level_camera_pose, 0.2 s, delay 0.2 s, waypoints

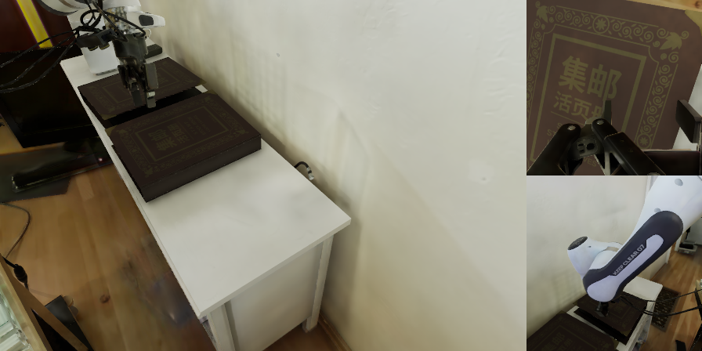R -315 457 748, 8 93 -36, -74 30 61, 64. Camera 570, -2 69 72, 100 3 0
R421614437508593464426530561064

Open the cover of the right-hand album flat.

R418614444509586450450547572058
